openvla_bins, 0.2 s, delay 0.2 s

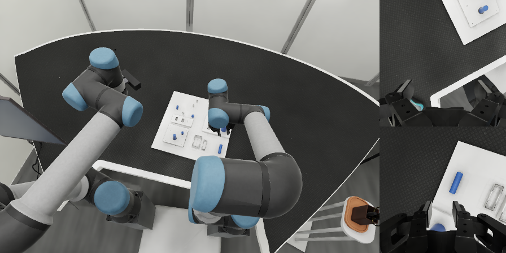R 165 28 1060, 20 64 74, -98 18 10, 30. L -270 -61 895, -5 49 87, 71 63 -32, 85. Camera 1061, 2 -47 -88

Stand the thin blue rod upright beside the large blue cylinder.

126 145 133 167 129 151 83 128 128 128 128 128 128 255
